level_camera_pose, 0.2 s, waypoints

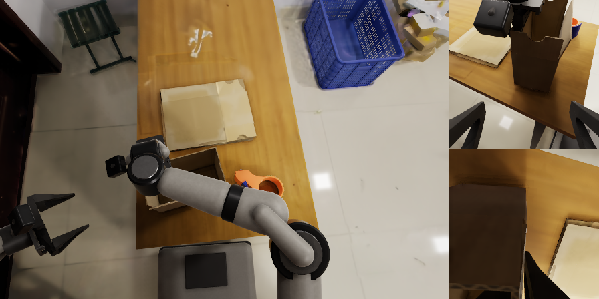R -148 706 181, -3 100 -1, -28 0 96, 3. L -312 634 54, 77 42 48, 53 0 -85, 79. Base. Camera 848, 4 95 31, 100 -4 0
R463676295497600499472500596003 L422658264577542548553500415079 B500500500

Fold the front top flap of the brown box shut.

R463677295497600499472500596000 L422658264577542548553500415080
